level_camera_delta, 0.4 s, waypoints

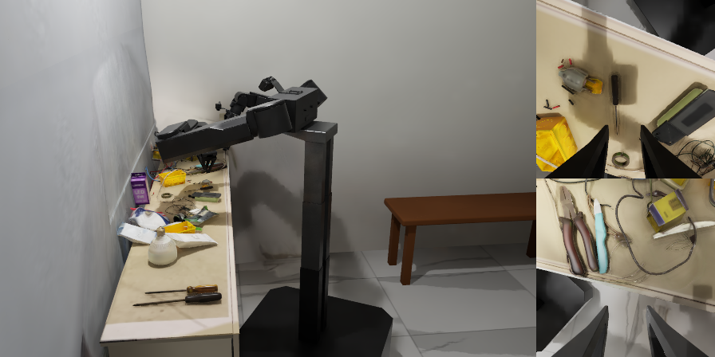R -202 623 2411, -43 89 -14, -32 0 95, 36. L -258 685 1993, -1 100 9, 44 8 -90, 31. Base. Camera 787, 0 34 94, 100 0 0

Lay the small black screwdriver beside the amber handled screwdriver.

R500500500500500500499 L499535521490501497501 B500500500
